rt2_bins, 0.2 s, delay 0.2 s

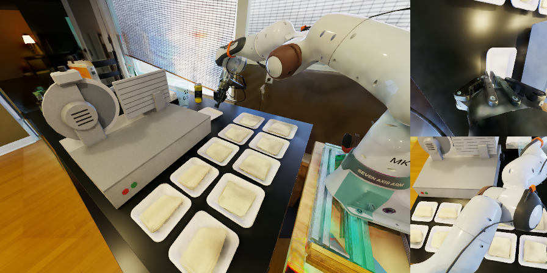R 699 -286 44, 7 46 -88, 15 87 47, 12. Camera 198 494 473, 50 -63 -59, -80 -60 -4

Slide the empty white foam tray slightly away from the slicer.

0 128 128 128 128 128 128 221
